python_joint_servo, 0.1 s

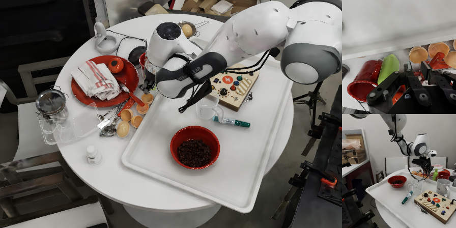R joints 6 67 -8 -74 9 156 4, 788 -14 73, 26 -3 -97, 15 99 1, 22. Camera 321 713 1148, 26 -51 -82, -89 -45 -1
arm.servo_j([0.096, 1.165, -0.146, -1.288, 0.153, 2.720, 0.073])
arm.gripper.move(0.022)

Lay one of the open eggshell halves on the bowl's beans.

arm.servo_j([0.094, 1.179, -0.154, -1.261, 0.153, 2.699, 0.076])
